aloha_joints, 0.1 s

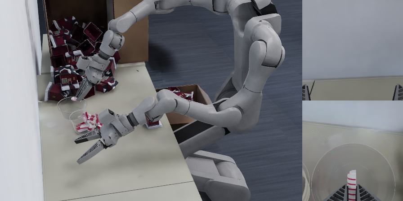R joints -2 -45 -97 -75 109 -38 -26, 478 -215 90, 55 10 -83, 18 -98 0, 10. L joints 69 1 1 -101 0 55 1, 503 241 137, 88 3 -47, 1 -100 -3, 119. Base. Camera 492 1695 1333, -16 -82 -56, -98 19 0
[1.196, 0.018, 0.010, -1.768, 0.004, 0.967, 0.019, 0.99, -0.039, -0.780, -1.700, -1.307, 1.909, -0.670, -0.446, 0.08, 0.000, 0.000, 0.000]

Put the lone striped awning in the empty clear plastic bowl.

[1.196, 0.018, 0.010, -1.768, 0.004, 0.967, 0.019, 0.99, -0.103, -0.717, -1.678, -1.194, 1.836, -0.635, -0.384, 0.05, 0.000, 0.000, 0.000]
